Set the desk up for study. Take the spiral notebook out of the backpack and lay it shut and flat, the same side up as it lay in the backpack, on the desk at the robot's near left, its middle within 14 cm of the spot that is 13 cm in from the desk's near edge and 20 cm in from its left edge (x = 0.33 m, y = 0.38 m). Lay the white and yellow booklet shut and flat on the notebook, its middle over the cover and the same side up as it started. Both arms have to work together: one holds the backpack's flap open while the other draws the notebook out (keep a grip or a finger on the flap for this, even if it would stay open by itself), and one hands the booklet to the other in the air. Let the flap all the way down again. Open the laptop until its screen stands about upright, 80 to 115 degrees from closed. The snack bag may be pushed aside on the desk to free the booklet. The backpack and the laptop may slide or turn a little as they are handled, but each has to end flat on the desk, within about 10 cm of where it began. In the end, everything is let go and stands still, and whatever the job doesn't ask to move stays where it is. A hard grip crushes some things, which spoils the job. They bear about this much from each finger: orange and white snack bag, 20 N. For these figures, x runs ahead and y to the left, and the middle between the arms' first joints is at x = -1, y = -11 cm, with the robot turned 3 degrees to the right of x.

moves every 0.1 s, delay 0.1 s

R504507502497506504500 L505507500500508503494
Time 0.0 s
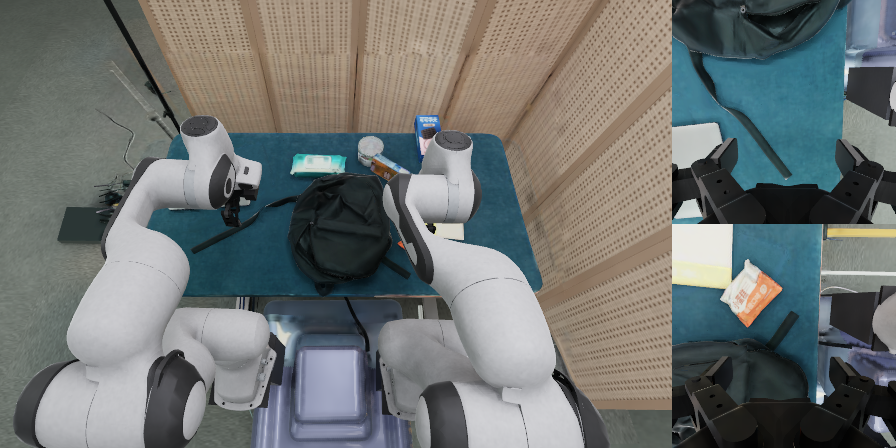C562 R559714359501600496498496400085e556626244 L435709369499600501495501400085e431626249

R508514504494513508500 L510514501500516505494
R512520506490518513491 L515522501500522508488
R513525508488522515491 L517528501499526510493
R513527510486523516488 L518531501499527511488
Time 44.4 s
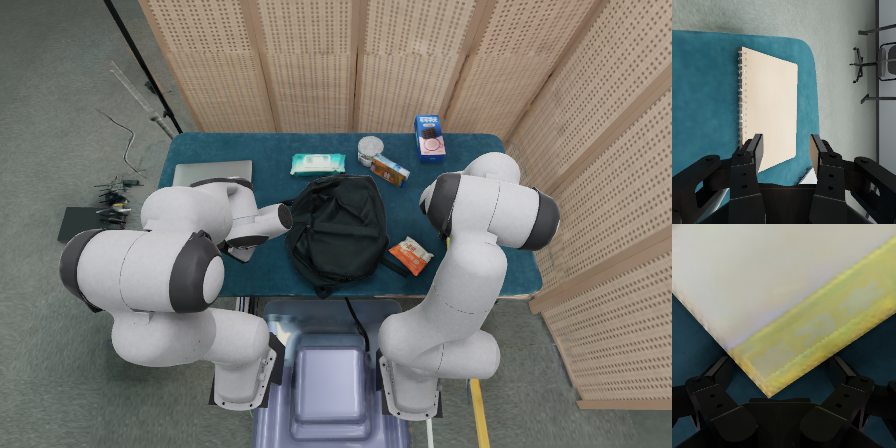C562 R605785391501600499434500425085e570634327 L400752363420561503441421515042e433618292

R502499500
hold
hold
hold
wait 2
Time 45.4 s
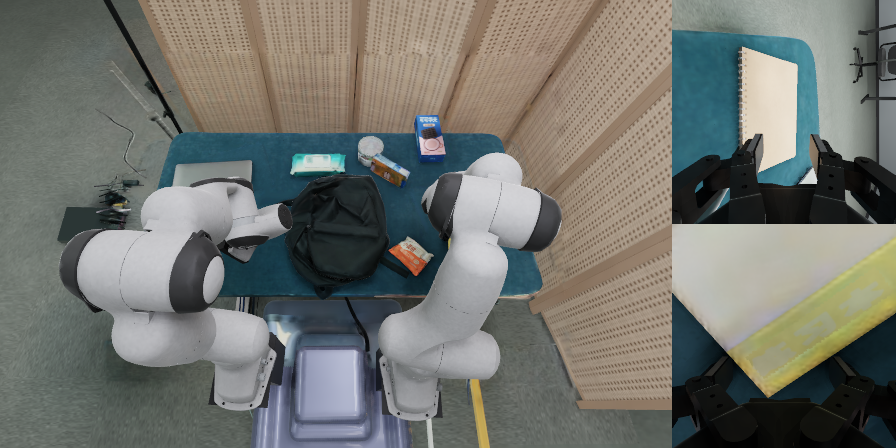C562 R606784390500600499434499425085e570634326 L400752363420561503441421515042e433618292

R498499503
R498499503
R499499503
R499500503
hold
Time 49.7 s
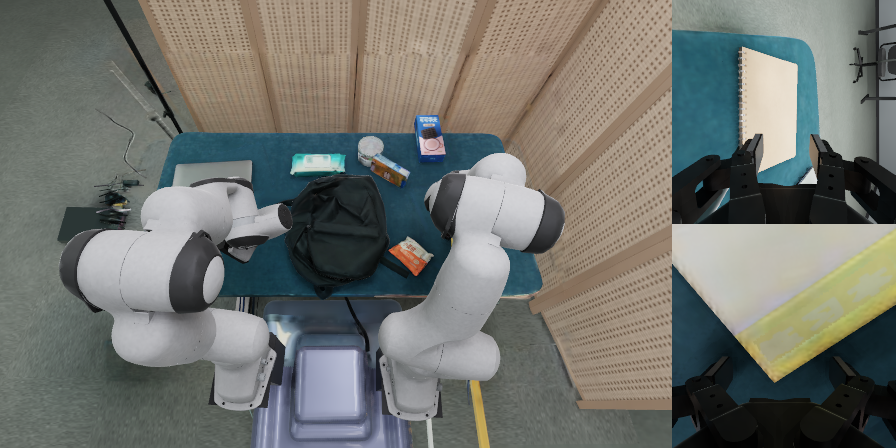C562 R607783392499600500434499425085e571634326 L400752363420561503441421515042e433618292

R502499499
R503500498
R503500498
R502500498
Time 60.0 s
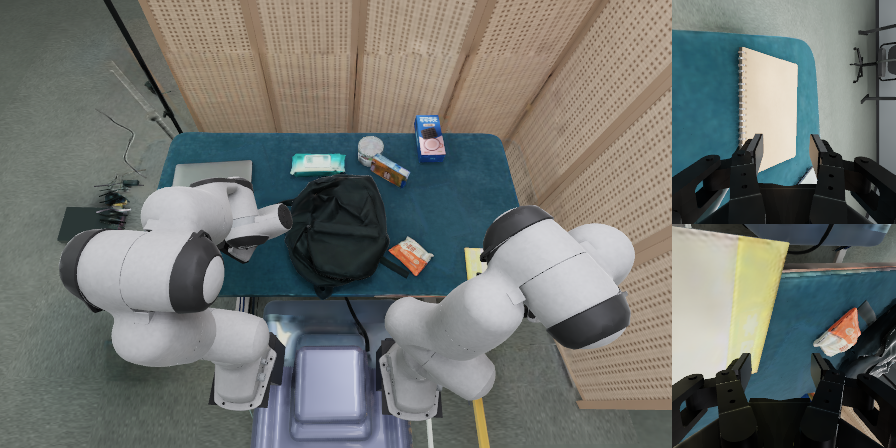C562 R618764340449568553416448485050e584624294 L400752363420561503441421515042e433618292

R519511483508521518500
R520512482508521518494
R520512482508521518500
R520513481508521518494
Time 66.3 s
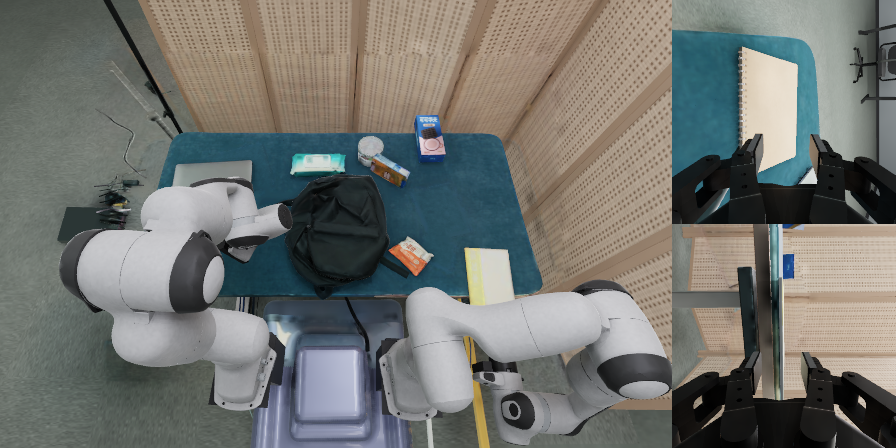C562 R629783316506501600502400501036e632668281 L400752363420561503441421516042e433618292

R503501533
R504501527
R504500517500501500464
R505500509500502500464
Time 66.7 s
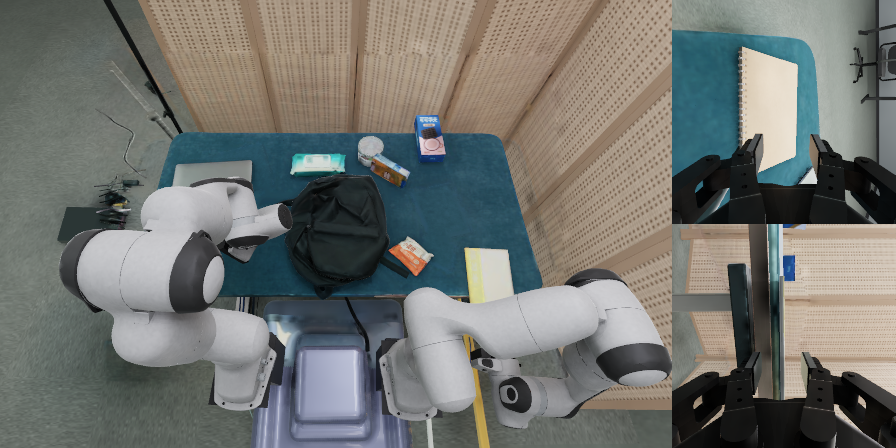C562 R629783325504501600501400501036e632667285 L400752363420561503441421516042e433618292

R505500504500502500464
R505500502500502500478
R505501502500502501493
R504501502500502501495
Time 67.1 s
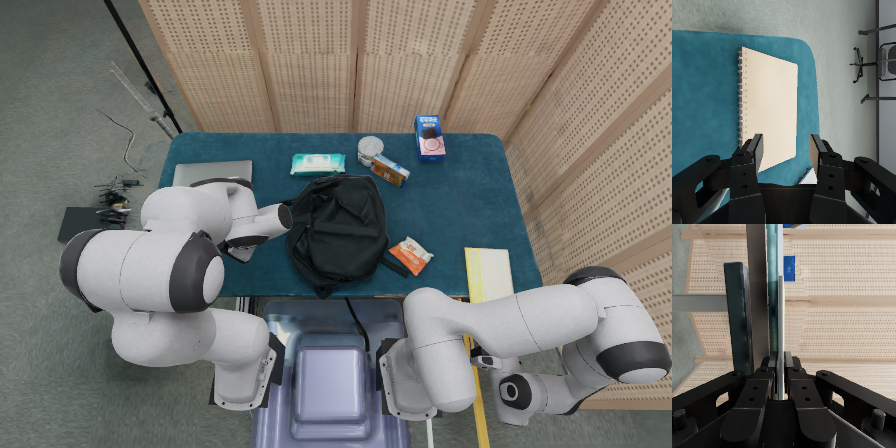C562 R629783325504501600501400501005e631666286 L400752363420561503441421516042e433618292

R504502502501502501495
R504502502501502500495
R503502501
R502502500
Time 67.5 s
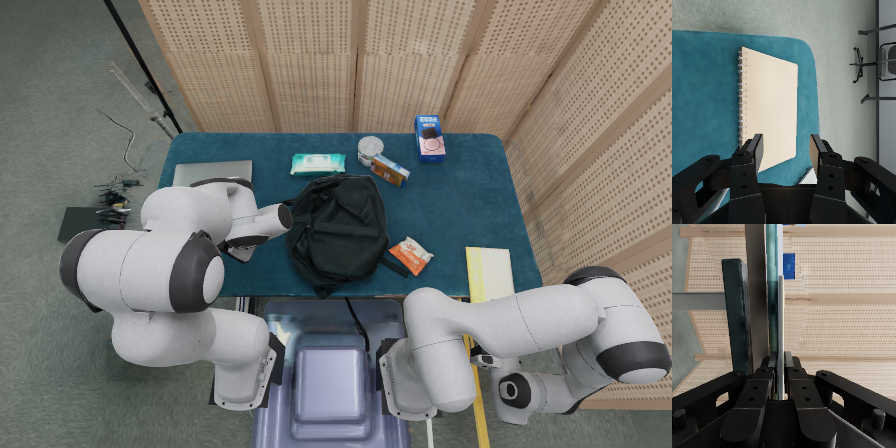C562 R630783326506501600501400501005e631666286 L400752363420561503441421516042e433618292

R501502499
R501502498
R500487498
R500472499
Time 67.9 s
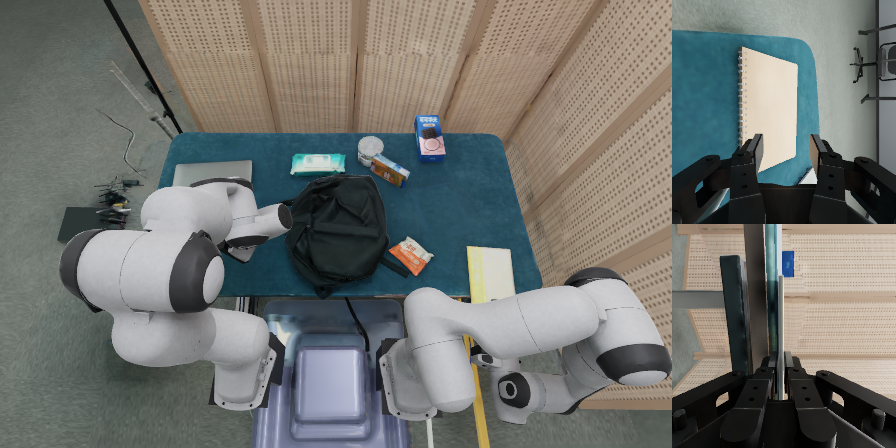C562 R630783326506501600502400500005e631665285 L400752363420561503441421516042e433618292

R499471499
R494460504499496500495
R487452509499492500495
R482449513499490500495
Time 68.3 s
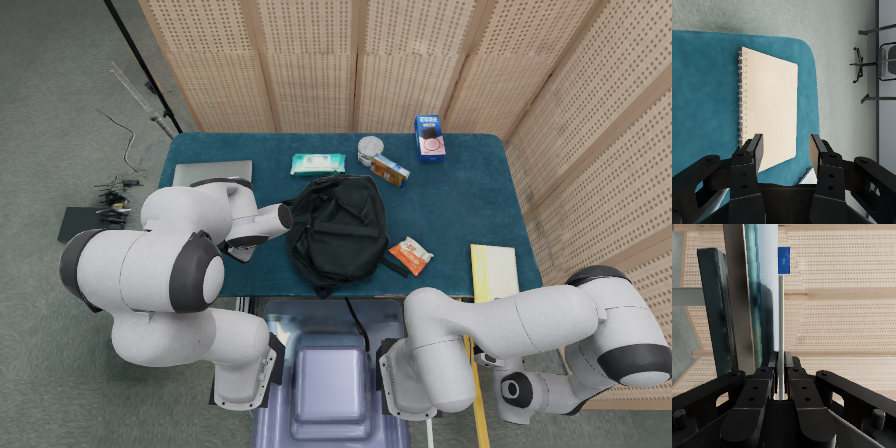C562 R632777326507501600503400501005e627659285 L400752363420561503441421516042e433618292

R475447519499485500495
R470447523499483500495
R467448525498481500495
R471459519499484499495
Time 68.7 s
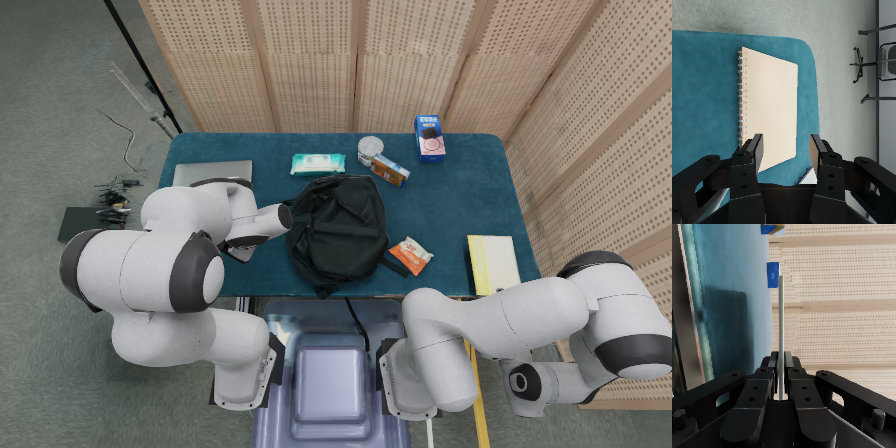C562 R628764332496502600504400502005e619647287 L400752363420561503441421516042e433618292

R469461519499484499495
R466462520499483500495
R463461522499482501495
R468467518499484500495
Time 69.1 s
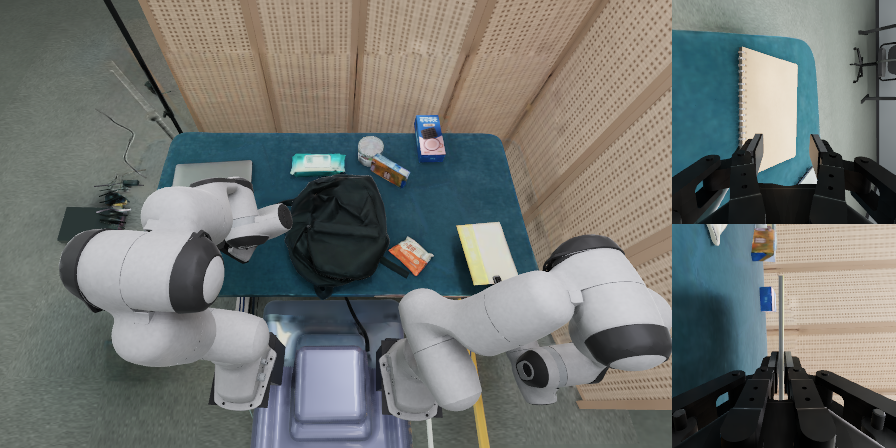C562 R622755339484503599505400504005e609638289 L400752363420561503441421516042e433618292

R465469521499484500495
R462471524499483500495
R457471528499481500495
R461476523500484499495
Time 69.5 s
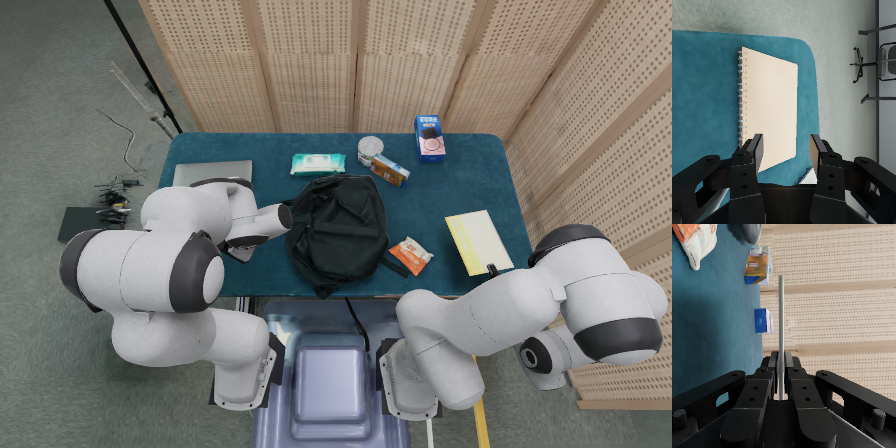C562 R616748346472504596506400506005e601632291 L400752363420561503441421516042e433618292

R460479524500483499495
R458482524500483500495
R455483527499482500495
R461486522499484500495
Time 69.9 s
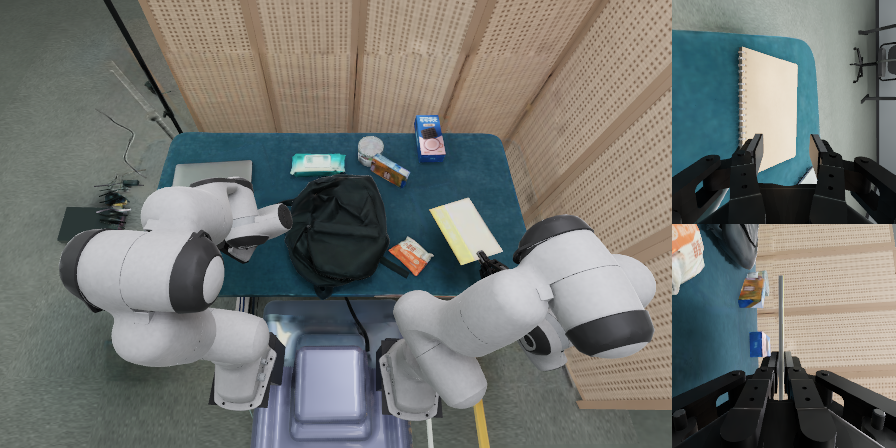C562 R608744355460505592506400507005e595628293 L400752363420561503441421516042e433618292

R460486523499484500495
R460486525500484500495
R457486528500484500495
R464488524500487500495
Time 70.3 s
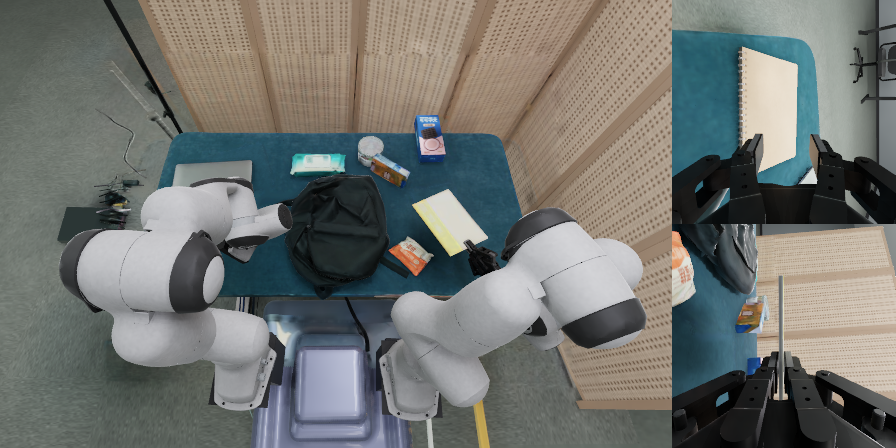C562 R598742362448505585506401510005e591627295 L400752363420561503441421516042e433618292

R465489526500487500495
R465488529500486500495
R463488532500485500495
R469489527500487500495
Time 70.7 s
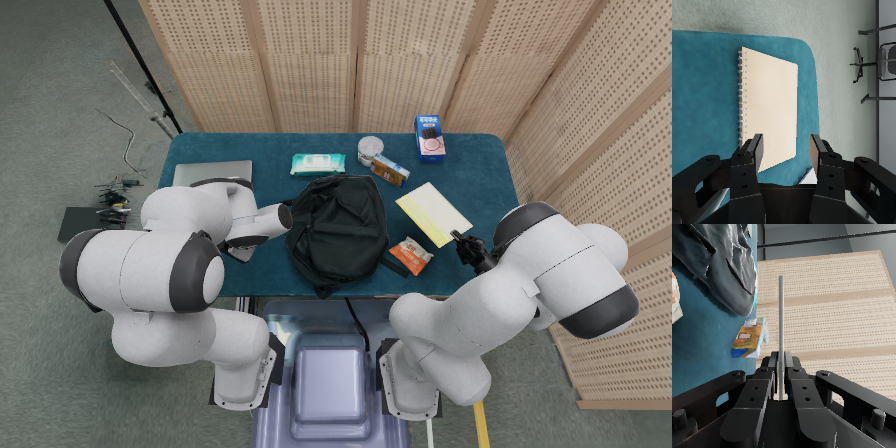C562 R589740370439506579506401511005e588626298 L400752363420561503441421516042e433618292

R467489528500487500495
R465489528500487500495
R461489530500486500495
R467490524501488500495
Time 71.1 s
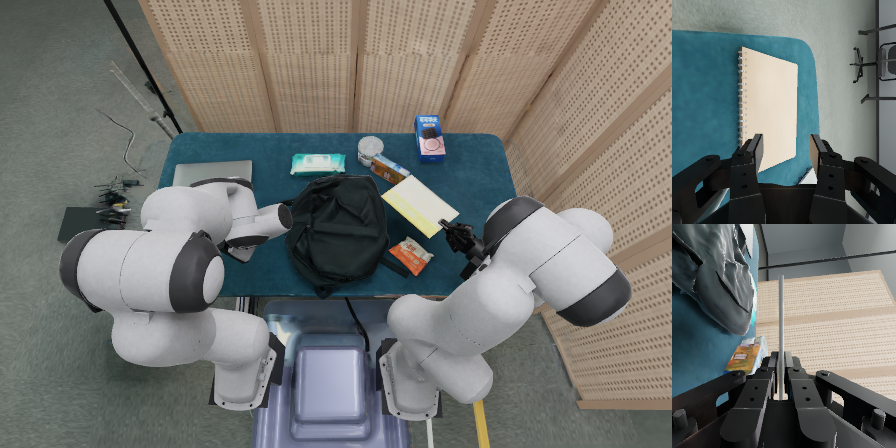C562 R580738378430506571505401513005e585626302 L400752363420561503441421516042e433618292

R465490524501487500495
R463491524500486500495
R459491526500485501495
R465493522500488500495
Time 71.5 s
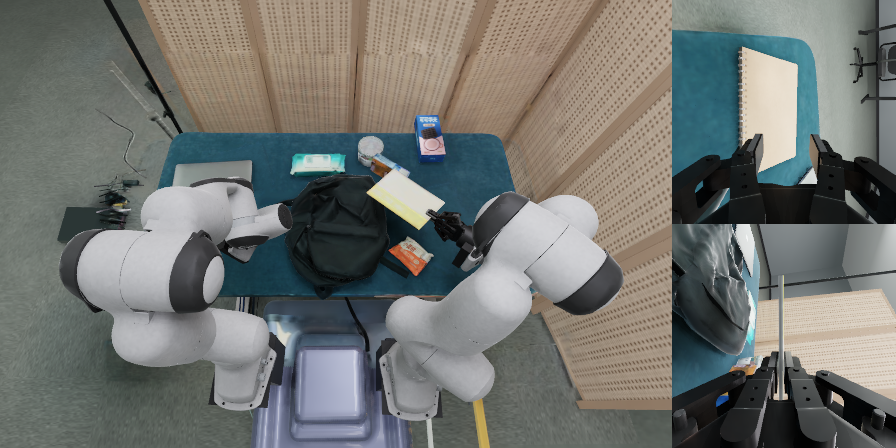C562 R571736385422506563504401515005e582626305 L400752363420561503441421516042e434618292

R462495522500487501495 L511495504501504502500
R460496521500487501495 L522490507503509504500
R456496522500486502495 L532486511504513506500
R464498519500488502495 L530485509504512506500
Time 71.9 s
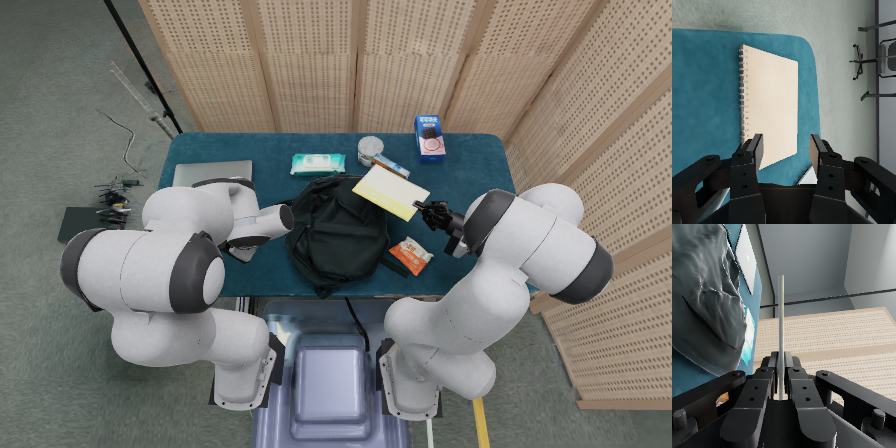C562 R560734391416507554502401516005e580626308 L404752365420560507442421518042e434618292

R462500518500487502495 L531481509506513508500
R460501518500487502495 L530479508507513508500
R455501519500486502495 L533477508508514509500
R462502516501488502495 L526480505507511508500
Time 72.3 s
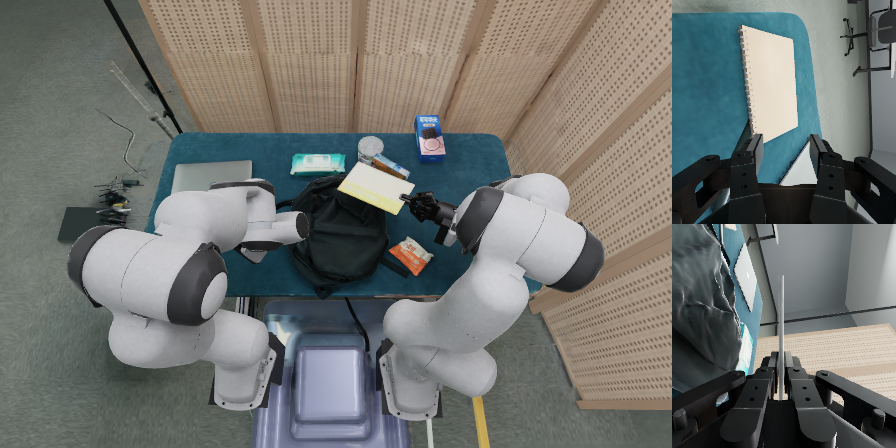C562 R550733396411506544502402518005e578627311 L414749368419556519449418524042e436618290

R459501516501488502495 L527480505507512508500
R457501515500487502495 L528480506508513508500
R453501516500486502495 L531478508508514509500
R461501513500488502495 L525480507508512508500
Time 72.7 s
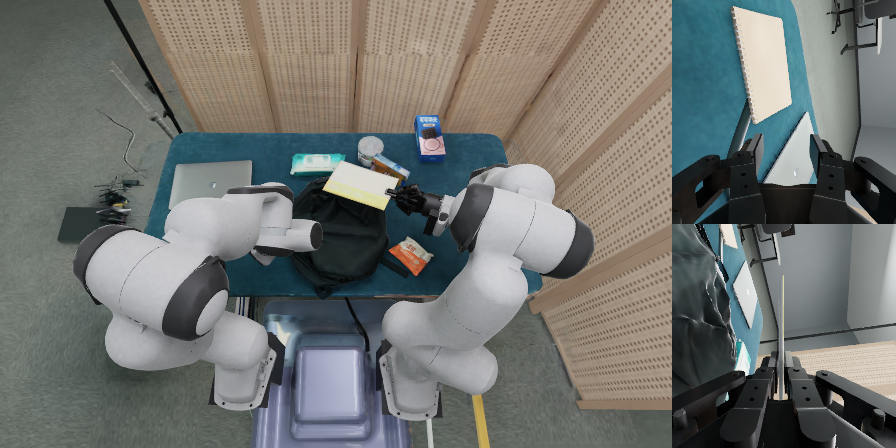C562 R538732400406506535501402519005e576629315 L423745370419550530456414527042e437618288

R458502512500488502495 L527479508508513508500
R457503510500488502495 L529478510509514508500
R452503510500487502495 L533476511509515508500
R460503508500489502495 L528479510508512507500
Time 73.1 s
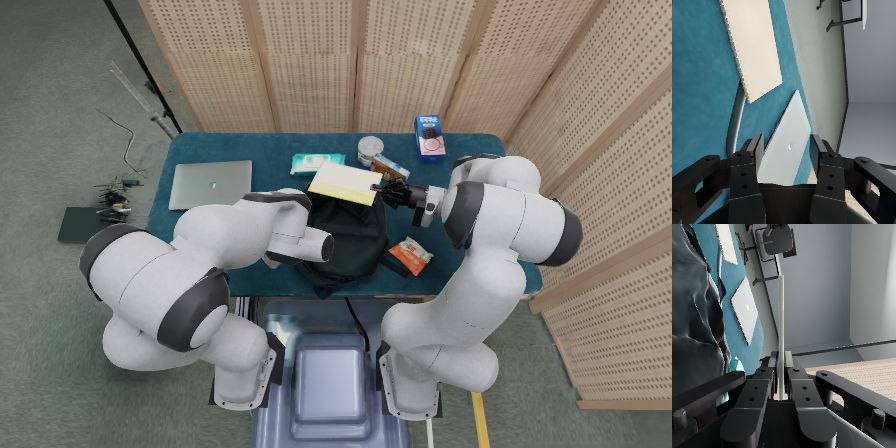C562 R527732404403505525500402520005e574631320 L431741373421544542465411528042e439618287

R457503508500488502495 L530478510509513507500
R456503508500488502495 L531478512509514507500
R452503508500487502495 L535477513509515508500
R460503506500489502495 L529480510508512506500
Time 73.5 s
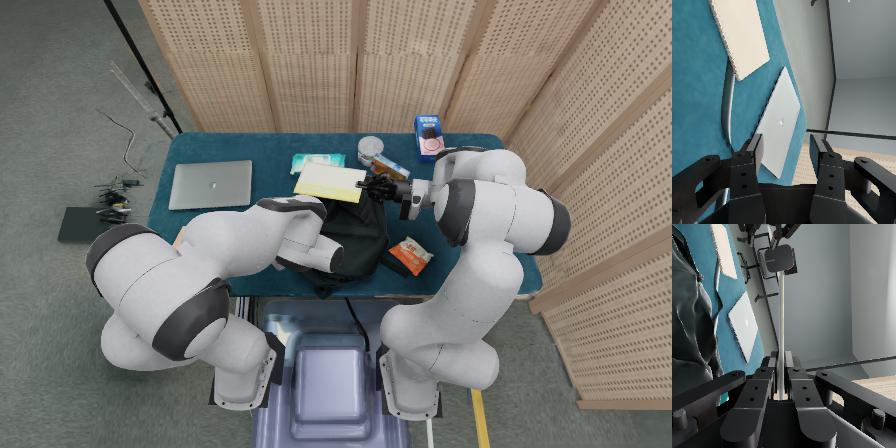C562 R515731406401505516499402521005e572633324 L439737375425538554474408529042e440618285

R458504506500488502495 L531480510508513506500
R456504506500487502495 L533480512508514507500
R452504506500486502495 L537478513509515508500
R459505505500488501495 L531482510508512507500
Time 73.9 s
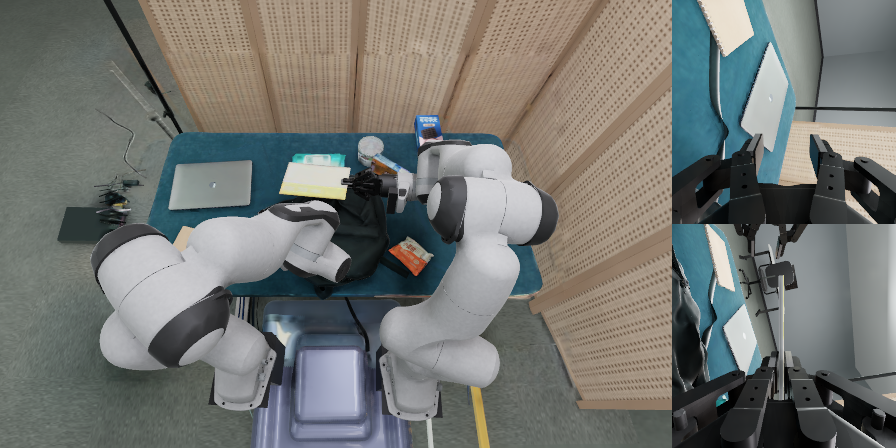C562 R504731409400503508499402521005e570635328 L448732378430531565483405527042e440618284

R458506504500487501495 L533483510507513506500
R457506503500486501495 L535484511507514507500
R455506503500485501495 L537483512507514508500
R461507501501486501495 L532485510506512507500
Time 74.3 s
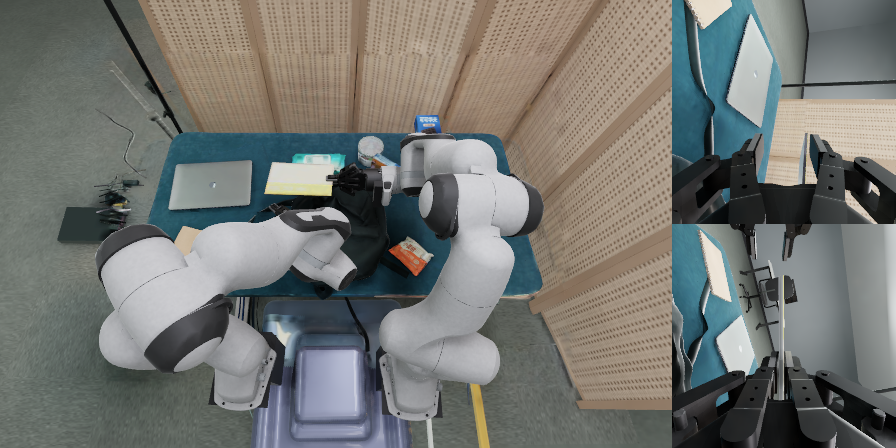C562 R492730411400501500499403523005e567639333 L456728381438524574491403524042e441618283

R464508500501486500495 L524491506504508505500
R469509499501487500495 L515495504503505503500
R474509499501488500495 L509497503503503503500
R477509498501489500495 L507498503503502503500
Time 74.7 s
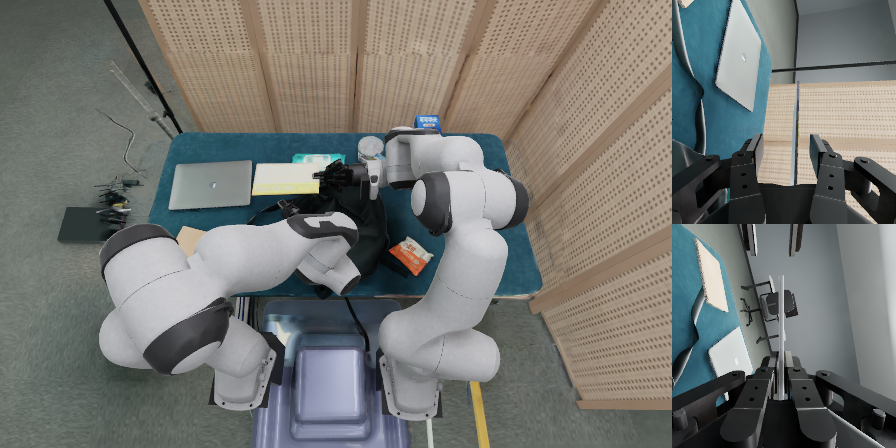C562 R482730413400500492498403523005e565642337 L461726382441522578494403523042e442618284

R480509497501490499495 L507498502503502503500
R483509496501490499495 L507498502502502502500
R484508495501491499495 L507499502
R485508495501491499495 L505500501
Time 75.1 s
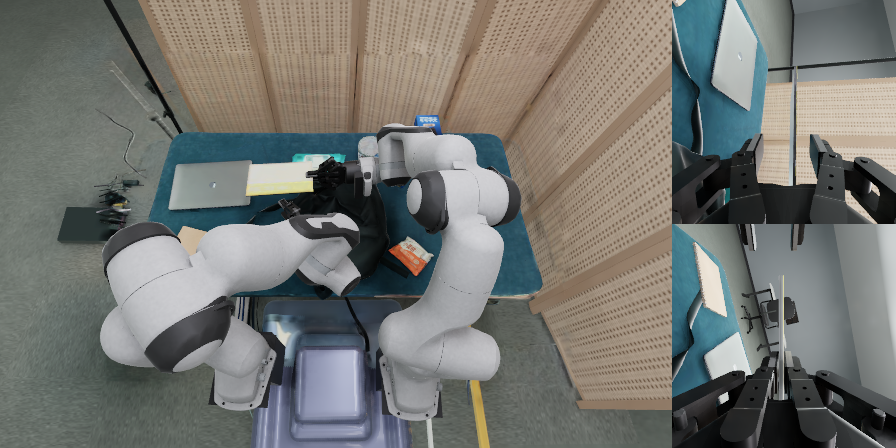C562 R478730414401500489498403523005e564645340 L462726382442520579496402522042e442618284

R486508495501491499495 L502500501
R486508494502491499495
R488508494502492499495
R491509493502493499495
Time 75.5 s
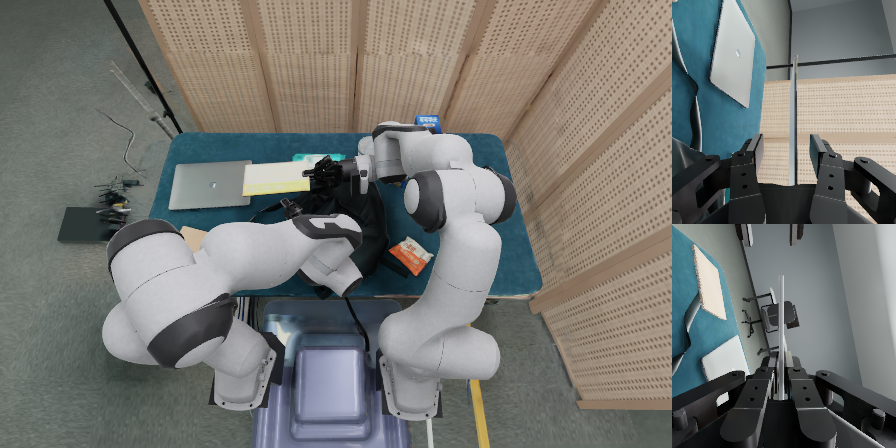C562 R475730415401499486497403523005e563646341 L463726383442519579497402521042e443618285

R494509493501493499495
R495509492501493499495
R496509492501493499495
R496508492502494499495
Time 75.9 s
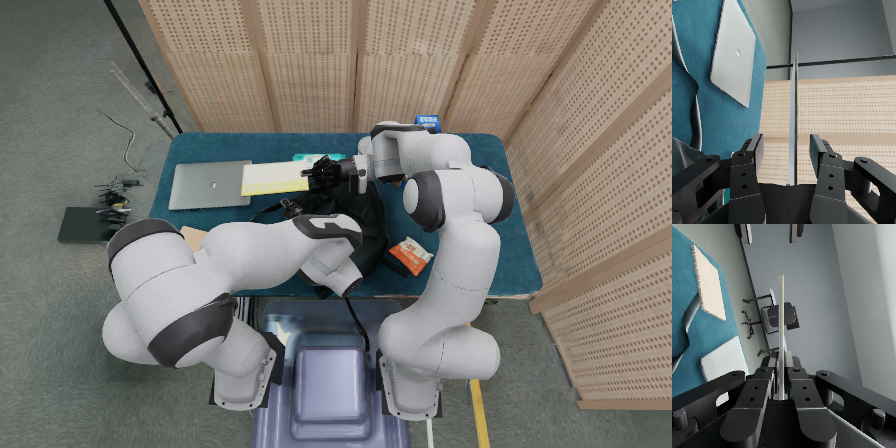C562 R474730414401500485496403523005e562647342 L463726383442519579496402521042e443618285

R496506494501495500495
R497503495501496500495
R499501497
hold
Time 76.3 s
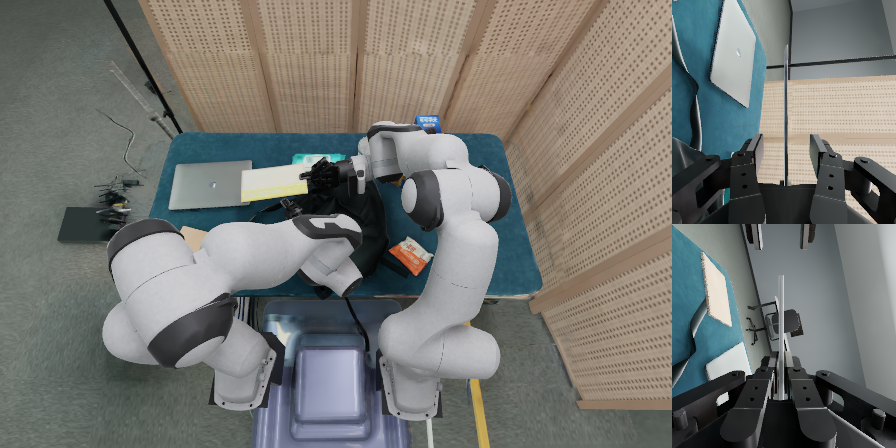C562 R473732413402501481495403522005e562648343 L463726383442519579496402521042e443618285

R502499500
R503499500
hold
hold
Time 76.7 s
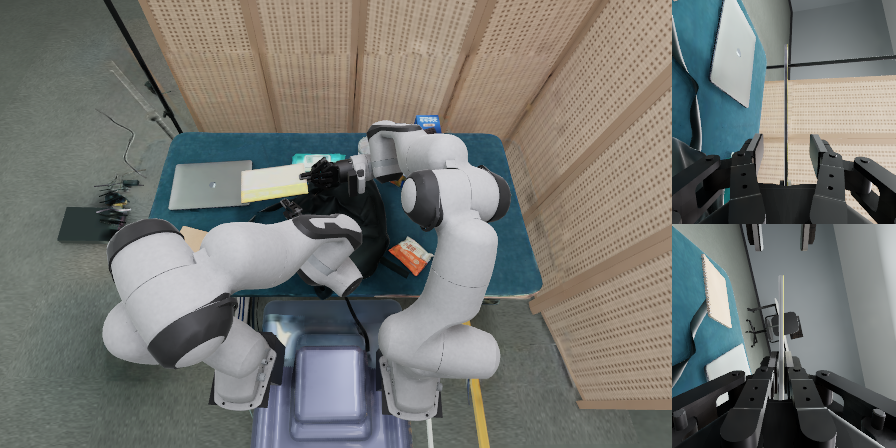C562 R473732413402500480495403522005e562649343 L463726383442519579496402521042e443618285

hold
hold
hold
hold
hold
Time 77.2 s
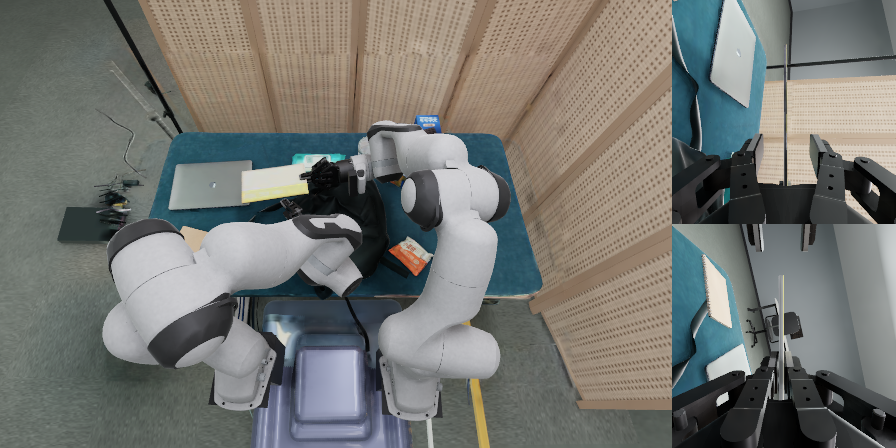C562 R473732413402500480495403522005e562649343 L462726382442519579496402521042e443618286

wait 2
L491502511
L483504523
L476507530499499499500
L474512532497498498500
L479513528497498498500
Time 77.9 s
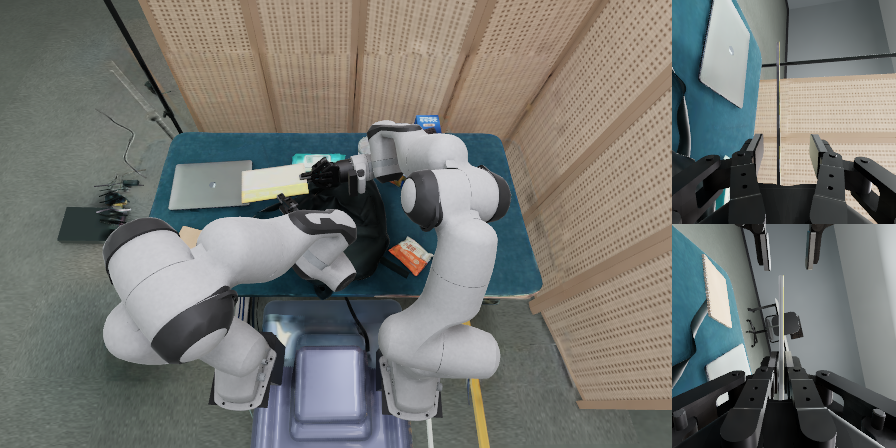C562 R473732413402501480495403522005e562649343 L457725389443518580497402520042e442618287

L485514523498498499500
L495513516498499499460
L502512511498500499460
L505510508498500498461
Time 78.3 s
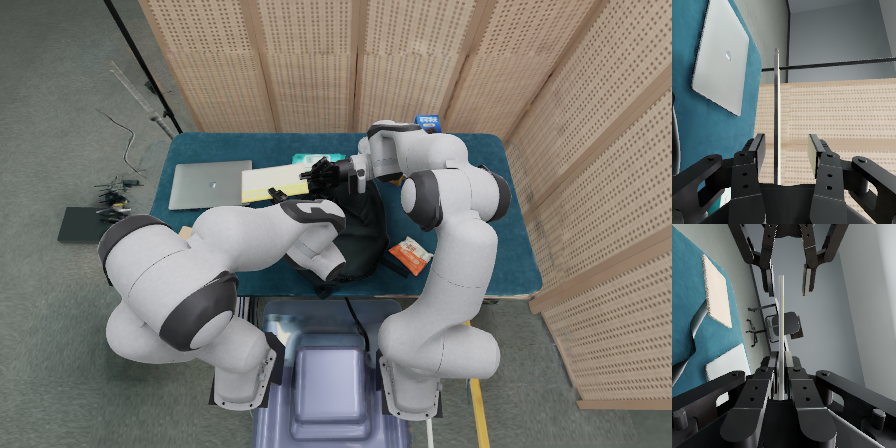C562 R473732413402501480495403522005e562648343 L452726393442518579497402520023e442618289

L506508507498500498477
R499502499 L505504508499499499492
R499502499 L505503508499499499495
R499502498 L505503508499499499495
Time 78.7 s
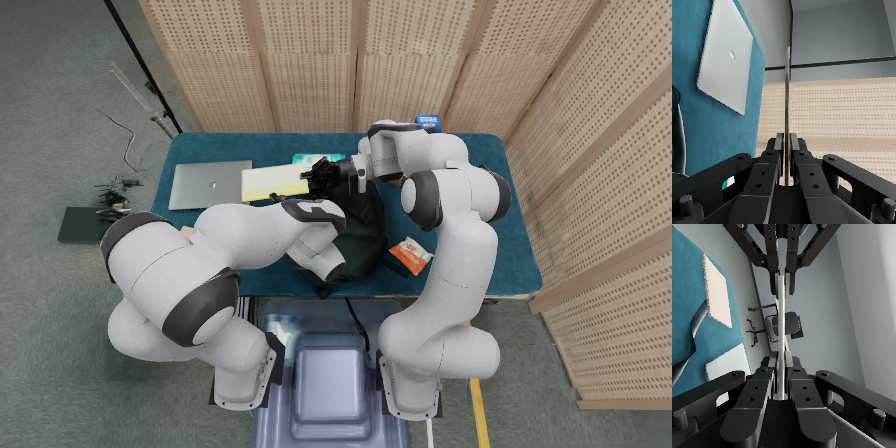C562 R474731413402501480495402521005e562648343 L452728393442520579496402521006e442619291

R498502498 L504502507499499499495
R497501497 L503501506
R496500496 L502500505
R495499496 L502499504
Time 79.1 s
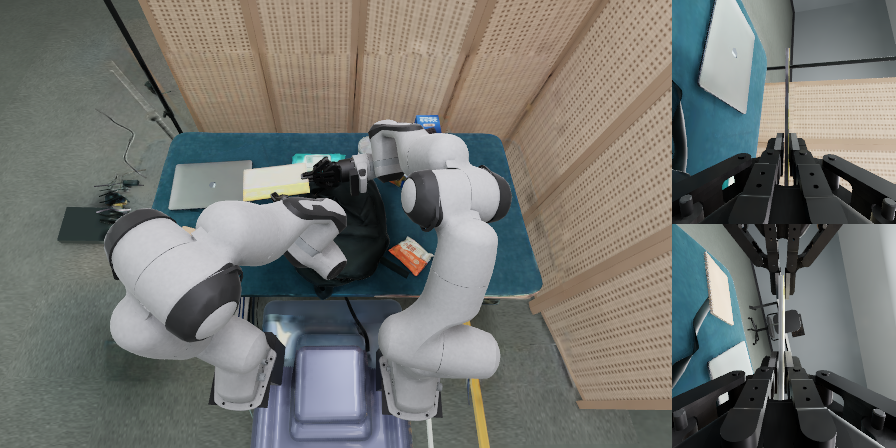C562 R475732414402502481494403522005e562648343 L453729394442520579495402522006e443619292

R495498495 L502499504
R495498495499499502535 L502499503
R495498495499499502535 L502498503
R495498495499499502535 L502498503
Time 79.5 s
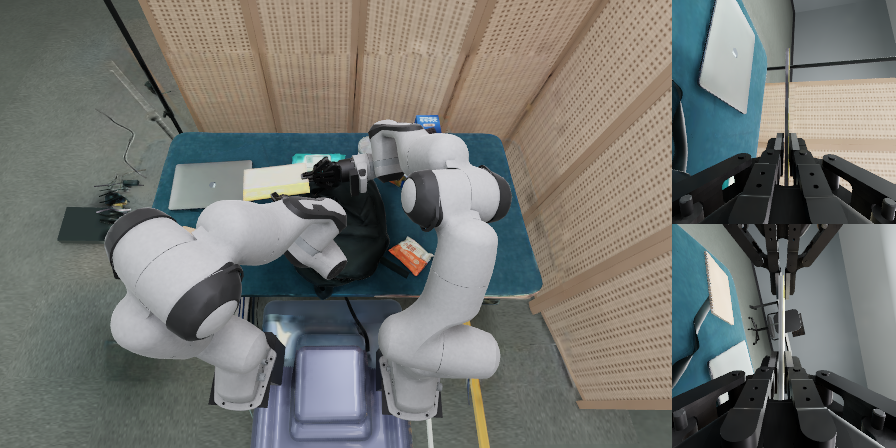C562 R474732413402502481494403522016e562648343 L453729395442520579495402521006e443619293

R496498498500500501524
R499497502501500501513 L498502498
R502497505 L497503496
R503498505 L497502496
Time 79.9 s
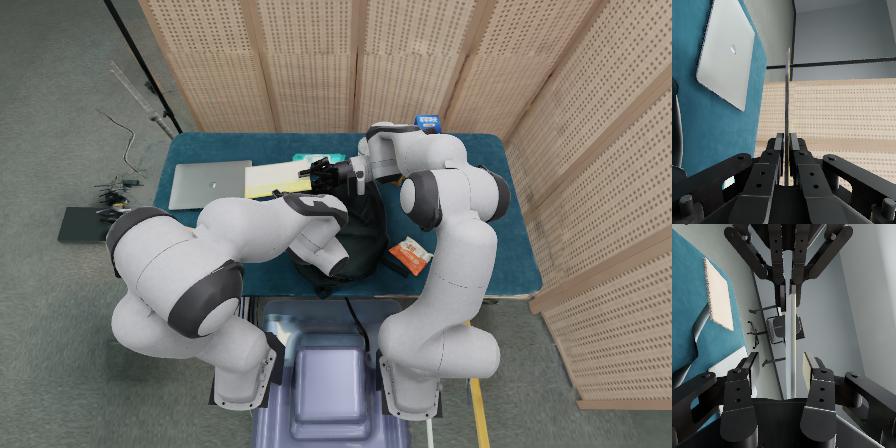C562 R473732411402501479494403523040e561648343 L454728396442521579494402521006e443619293

R503498505 L498501496
R502499505 L498500496
R502499504 L498499497
R501500503 L499499497
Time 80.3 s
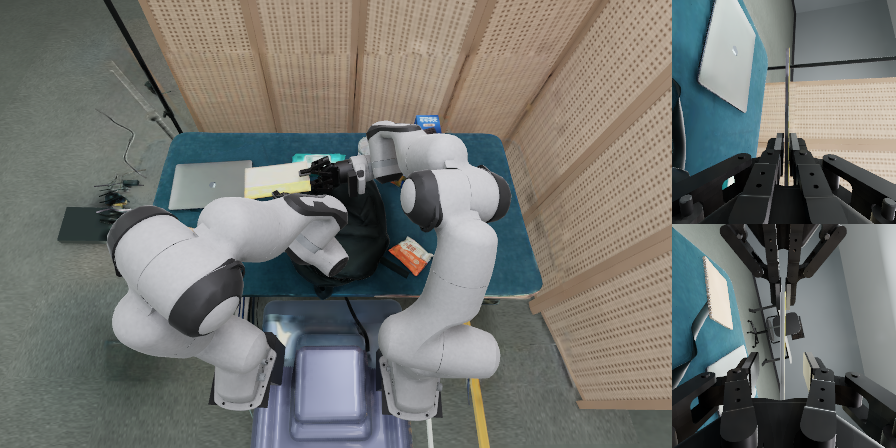C562 R473732412402501480494403522040e562648343 L453729396442521579495403522006e443619294

L499498498
L500497498
R512501503 L500497499
R526501506 L500497499
R535500506 L487497492501496500495
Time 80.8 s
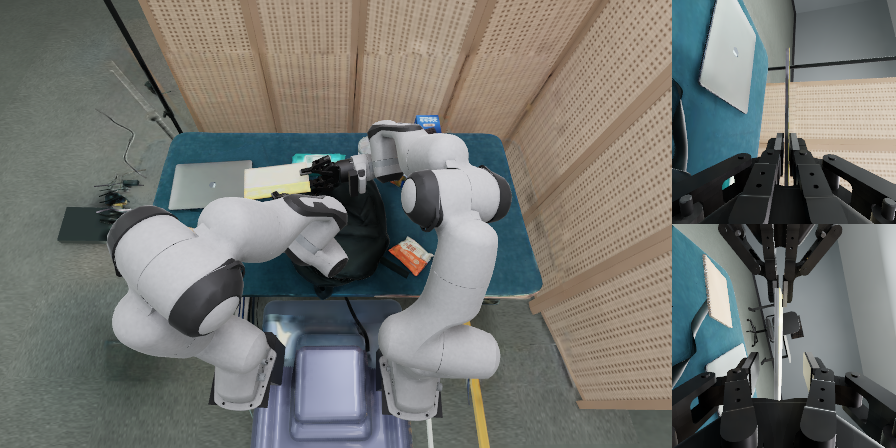C562 R475731413402500481495402521040e563648343 L453729395442521578495403523006e443619293

R540501504 L473498484501491500495
R539501501 L460498477501486500495
R537500497 L452500473501482500495
R536497494 L451502473501481499495
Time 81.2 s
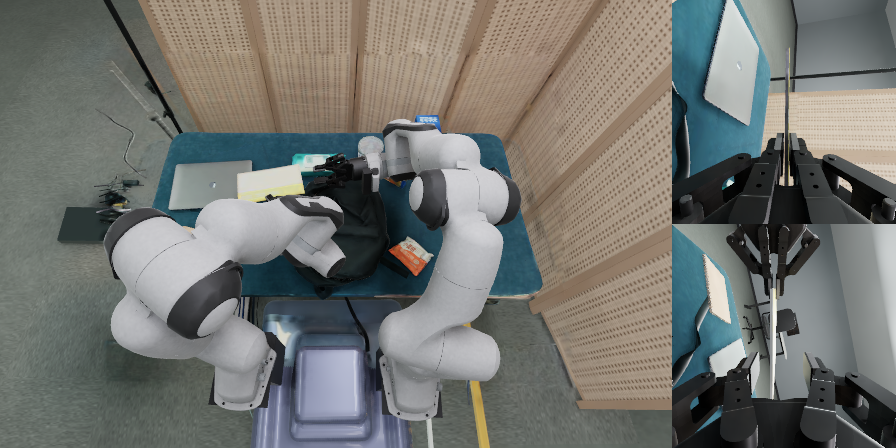C562 R487730415402499482497402522040e567648342 L445730391435521573494403523006e442619292

R534496492500498498500 L455503474501481499495
R524497492500498497500 L456507475501480498495
R514498492500498497500 L456511475501479498495
R505500490500497497500 L463511478501481498495
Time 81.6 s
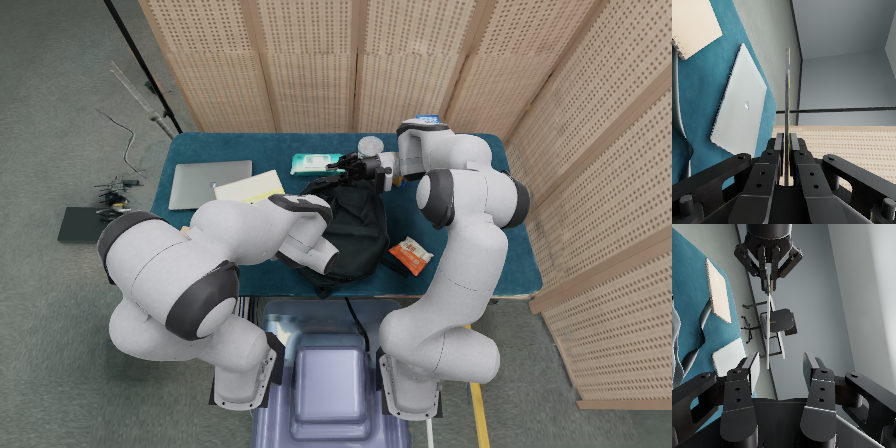C562 R495729416401498483498402522040e570648341 L432732384423523560488403523006e441619292

R500502490499497497500 L463515478500480498495
R500502490499497497500 L463520477499478498495
R500503490499497497500 L469520481499481499495
R500502492499498497500 L468524481499479499495
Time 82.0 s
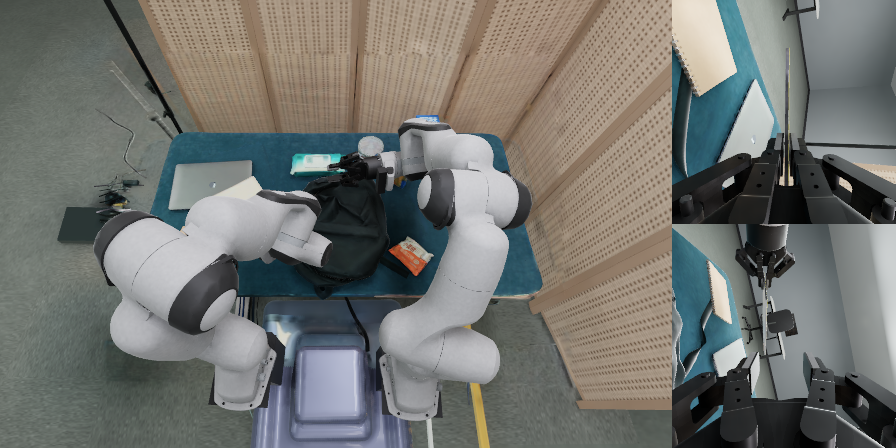C562 R496729415402499481497402521040e570647341 L422736378415526545482404522006e441619294

R500501494 L467526480499478499495
R500500497 L472523484499480499495
L470525484499479499495
L468526483499477499495
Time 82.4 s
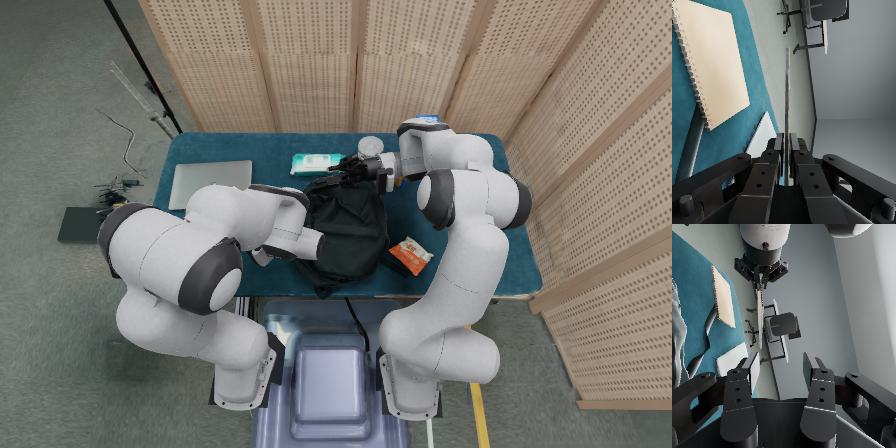C562 R495729413402500480496402521040e570646340 L412741372409529530476405520006e441620300

R500501502 L473522485499480499495
R500502502 L471524484498479499495
R500502501 L469526482498477499495
R499502501 L474523485499480499495
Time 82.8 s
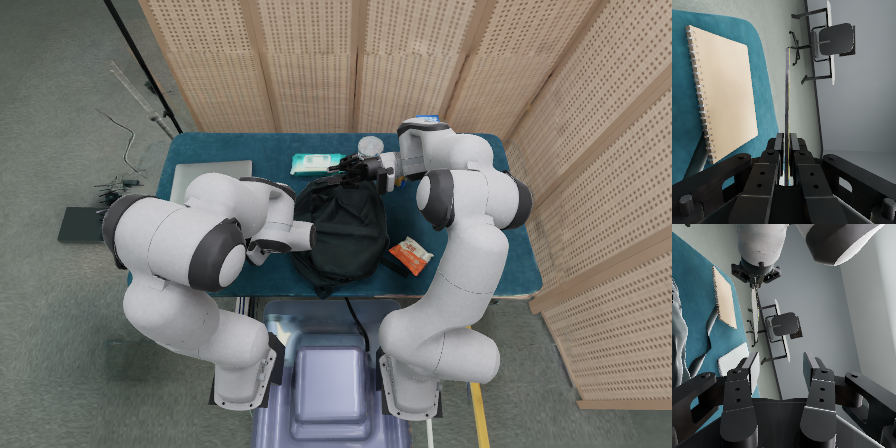C562 R496729413402500480495403522040e569646340 L403746367406532512471406518006e440621307

R499501501 L472527485499480499495
R499501501 L471531485498480499495
L474531486498481499495
L473536489499483499495
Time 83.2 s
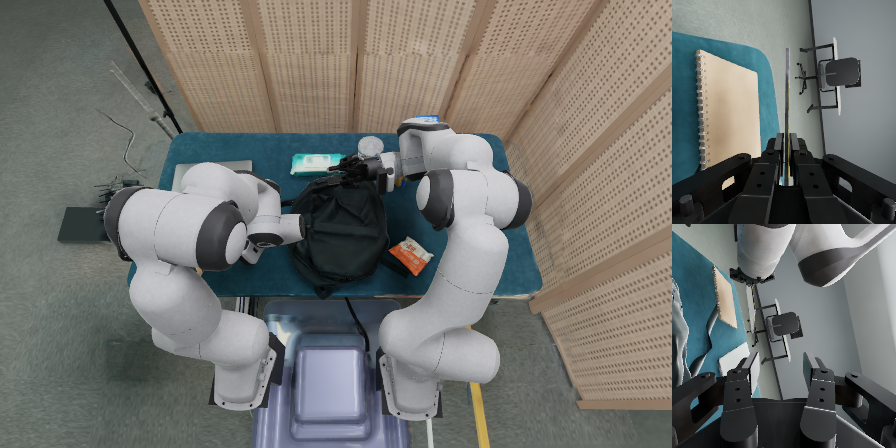C562 R495729413402501480495403522040e569646340 L394752363406533496466407514006e438624314

L472541492499484499495
L480535495500488500495
L481537499500491501495
L482538503500494502495
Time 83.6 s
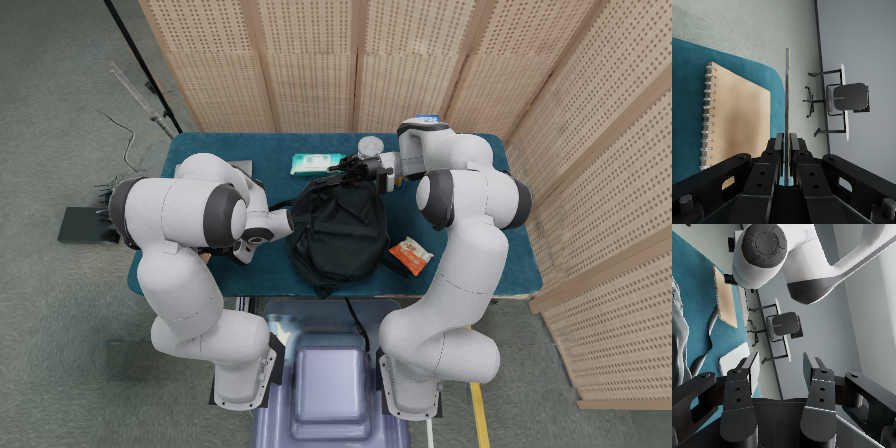C562 R495729413402501480495403522040e569646340 L387760360408535484463408511006e436627323

L489539505498497495514
L495539505497499488505
L499536504496499483515
L500531503495500480500
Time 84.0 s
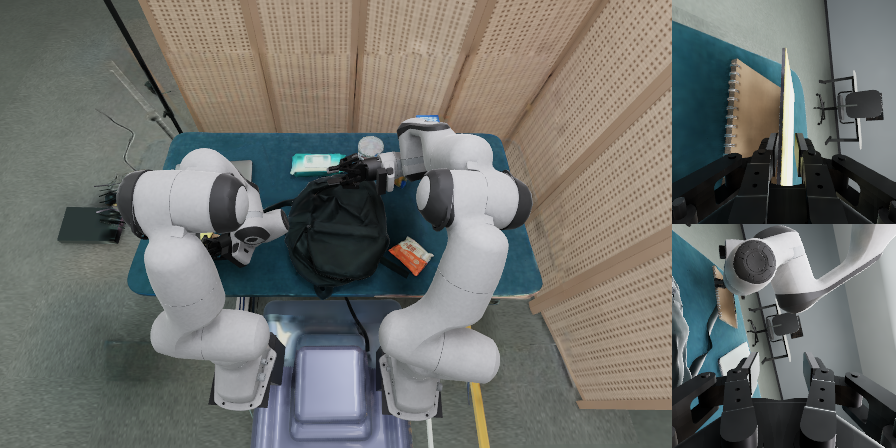C562 R495729413402501480495403522040e569646340 L386771360412544480453412512012e434631329

L506520503496500486508
L513511502497500492500
L522498501
L530490500
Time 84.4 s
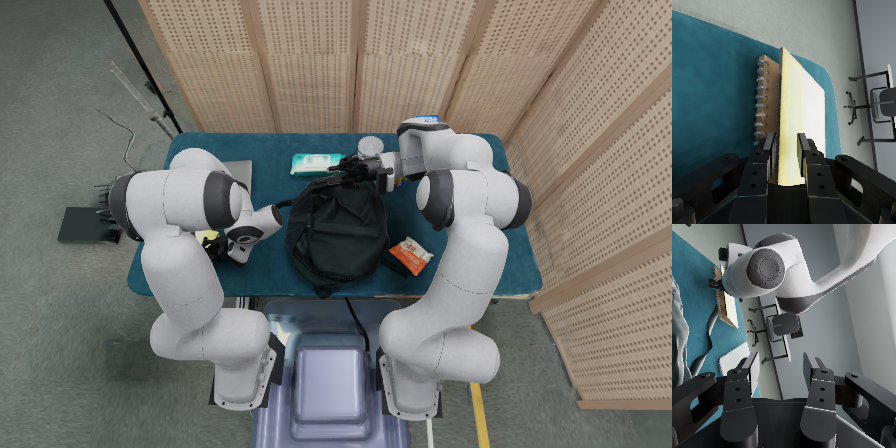C562 R495729413402501480495403522040e569646340 L388776360418554479443419515020e432631329

L529474500
L523460501
L516448500500500501500
L510456497
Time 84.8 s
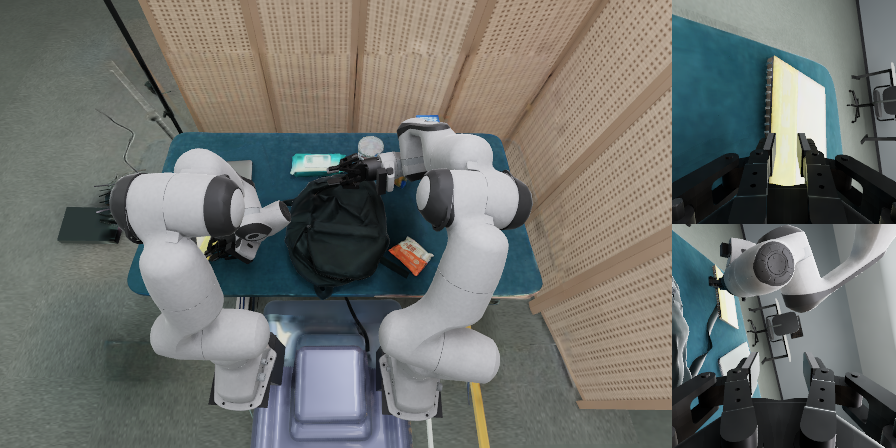C562 R495729413402501480495403522040e569646340 L395769362419554479442420515020e434628323

L504464507501499497506
L501472517501498494506
L498478528502498491505
L497486523501497492500
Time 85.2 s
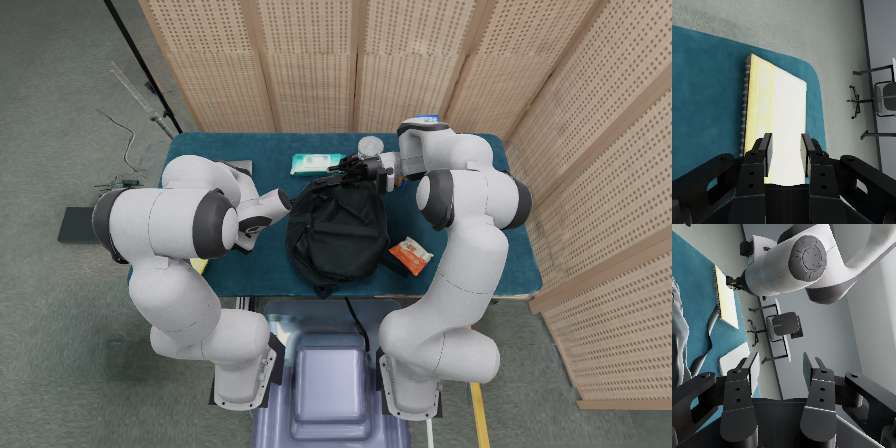C562 R495729413402501480495403522040e569646340 L396758367421558482440422514026e434623313

L494493529502497491506
L493498534502496490506
L493500541502496488505
L494502534501496490500
